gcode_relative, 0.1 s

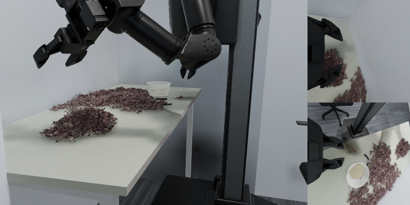R 99 -417 110, 21 45 -87, 91 -43 0, 33. L 379 447 226, 75 -30 -59, -38 -93 0, 92. Camera -164 1203 304, 26 -94 -21, -96 -27 1

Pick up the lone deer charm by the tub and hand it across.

T1 G91 G1 X0.9 Y2.3 Z-2.1 A0.0 B0.0 C1.6 S32.1
